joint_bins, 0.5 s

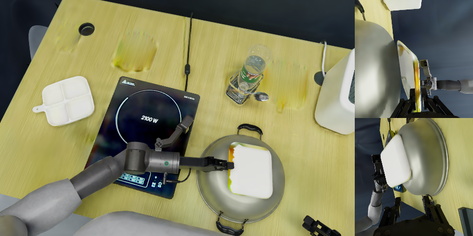R joints -51 102 -31 -98 129 5 63, 213 -303 130, 46 81 -38, -18 -33 -93, 41. L joints -5 30 44 -91 -104 39 -17, 307 -81 137, 19 -98 -5, 1 -5 100, 12. Camera 131 21 884, 34 9 -93, 25 -97 0

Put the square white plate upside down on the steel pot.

128 128 128 128 128 128 128 142 132 131 121 116 122 131 161 49
